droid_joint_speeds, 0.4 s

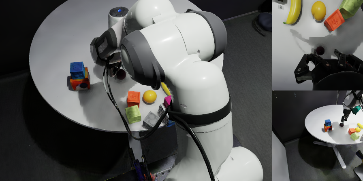R joints 4 31 -2 -115 4 146 -25, 603 28 79, -1 2 -100, -40 92 2, 80. Camera -75 213 1025, 50 -19 -84, -35 -94 0

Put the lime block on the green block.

[0.19, -0.46, -0.10, -0.79, 0.07, 0.35, 0.69, 0.10]
